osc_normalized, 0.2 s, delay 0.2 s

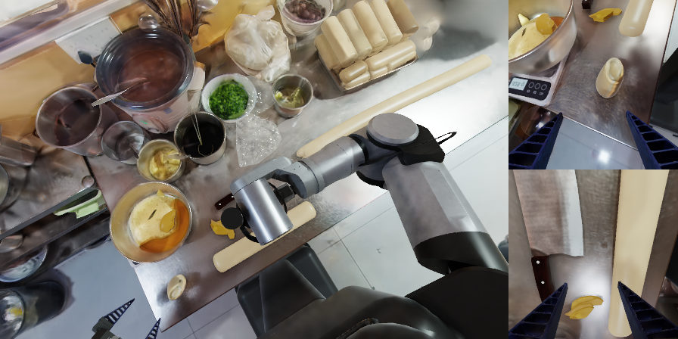R 255 -58 72, 0 -4 -100, -100 -1 0, 68. L 189 316 80, 38 -62 -68, -91 -38 -16, 84. Camera 230 -40 772, 20 -12 -97, -51 -86 0

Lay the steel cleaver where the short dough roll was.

[0.187, -0.002, 0.012, -0.031, 0.003, -0.005, -0.11, 0.000, 0.000, 0.000, 0.000, 0.000, 0.000, -0.64]
